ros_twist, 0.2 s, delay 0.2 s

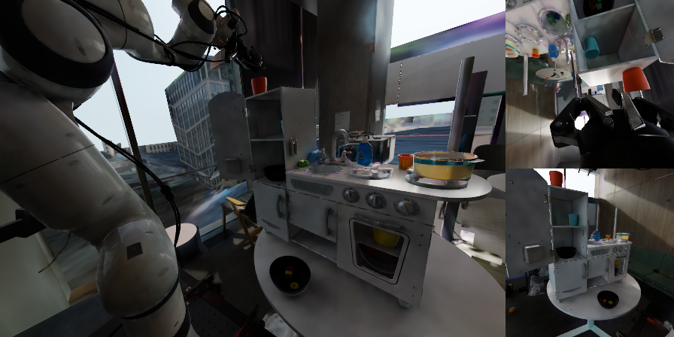R 592 75 907, 83 -24 -50, 35 93 14, 52. Camera -75 -370 681, 75 61 -24, 60 -79 -11

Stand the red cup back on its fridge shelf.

twist: {linear: {x: 0.057, y: 0.075, z: 0.034}, angular: {x: -0.12, y: -0.05, z: 0.15}}
gripper: {position: 0.053}
